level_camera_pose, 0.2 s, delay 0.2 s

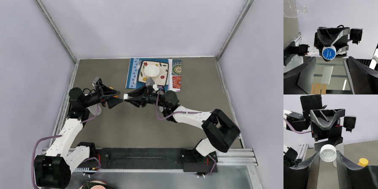R -95 663 370, -95 -30 12, 10 9 99, 29. L -142 661 375, 92 1 38, -3 -99 10, 64. Camera 964, -4 87 50, 100 4 0
R476666343405470512510509599029 L464665344592501538497401510064

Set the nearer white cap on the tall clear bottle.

R476666342405470512510508599023 L471666343592500539497400509062
